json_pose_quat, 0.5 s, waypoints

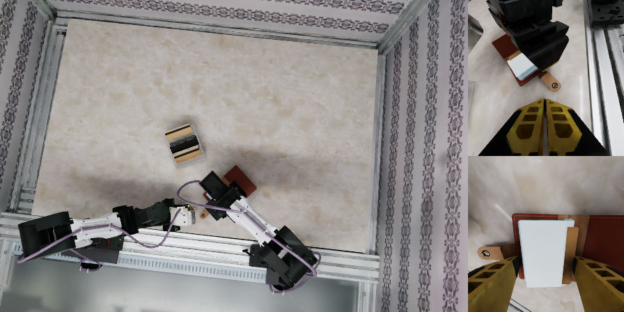R 163 -104 19, 10 12 -99, 75 -66 0, 71. L 112 0 35, 23 -73 -64, -97 -18 -14, 0. Camera 55 -150 1451, 18 2 -98, 11 -99 0
{"right": {"position": [0.163, -0.104, 0.019], "rotation": [0.033, -0.908, -0.411, -0.069], "gripper": 0.071}, "left": {"position": [0.112, 0.000, 0.035], "rotation": [0.218, 0.678, -0.601, 0.362], "gripper": 0.000}}

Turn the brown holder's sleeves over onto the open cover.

{"right": {"position": [0.166, -0.107, 0.026], "rotation": [0.152, -0.903, -0.402, -0.015], "gripper": 0.067}, "left": {"rotation": [0.219, 0.678, -0.601, 0.362]}}
